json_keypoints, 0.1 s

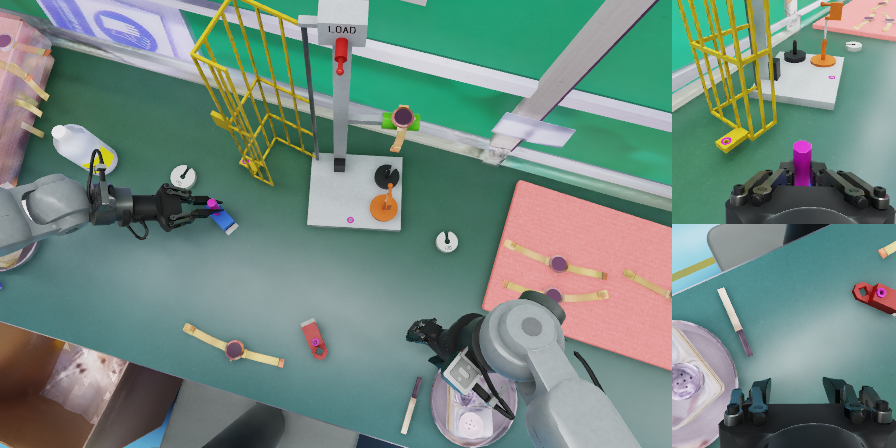R 321 -288 116, -12 20 -97, 44 89 12, 56. L 480 170 62, 40 -74 -54, -88 -47 0, 17. Camera 295 -137 997, 23 7 -97, 28 -96 0
{"right": {"points": [335.7, -311.7, 232.5, 304.0, -321.8, 111.1, 337.4, -254.5, 120.4]}, "left": {"points": [432.7, 259.1, 127.2, 464.0, 161.8, 61.8, 496.4, 179.1, 61.9]}}

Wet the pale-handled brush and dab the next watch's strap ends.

{"right": {"points": [307.7, -314.1, 219.7, 280.1, -333.4, 98.4, 305.1, -261.7, 105.2]}, "left": {"points": [432.7, 259.1, 127.2, 471.4, 165.8, 61.8, 489.0, 175.1, 61.9]}}
